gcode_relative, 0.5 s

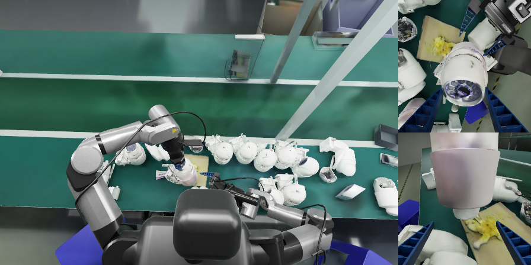R 279 5 135, 34 88 -33, 92 -39 -8, 100. L 330 86 303, -19 -15 -97, -94 -27 22, 64. Camera 40 -16 1243, 42 2 -91, 4 -100 0

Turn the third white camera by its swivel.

T1 G91 G1 X-1.4 Y-119.8 Z35.4 A-22.4 B6.1 C-5.4 S100.9
T2 G91 G1 X-19.0 Y27.3 Z-11.3 A1.9 B-0.6 C2.4 S22.6
